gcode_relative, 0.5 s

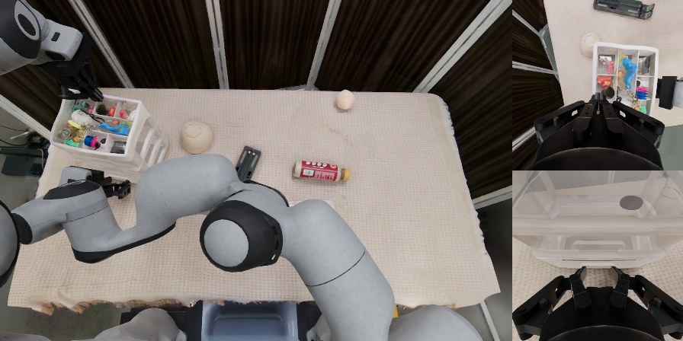R 429 403 28, 58 -12 -81, -20 -98 0, 53. L 588 378 256, 0 -14 -99, -98 19 -2, 1. Camera 141 -28 843, 37 -1 -93, -2 -100 0

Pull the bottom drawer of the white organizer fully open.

T1 G91 G1 X-38.9 Y7.9 Z0.1 A0.0 B0.1 C0.0 S61.7
T2 G91 G1 X0.5 Y0.0 Z-0.1 A0.0 B0.0 C0.0 S0.0
